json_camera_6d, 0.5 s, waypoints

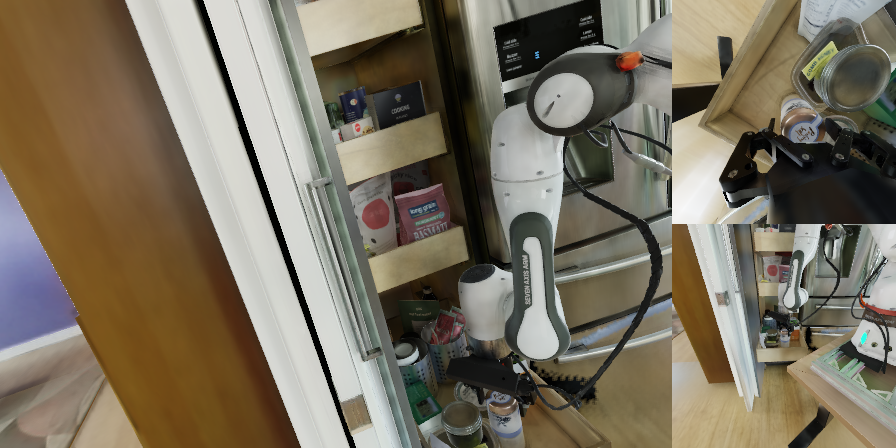R 367 406 890, 28 91 30, -75 1 67, 82. Camera 456, -28 -91 -30
{"arm": {"position": [0.367, 0.406, 0.890], "rotation": [-0.606, 0.407, -0.683, -0.746, 0.007, 0.666], "gripper": 0.082}}

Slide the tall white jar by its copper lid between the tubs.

{"arm": {"position": [0.363, 0.373, 0.876], "rotation": [-0.609, 0.406, -0.681, -0.743, 0.009, 0.669], "gripper": 0.084}}
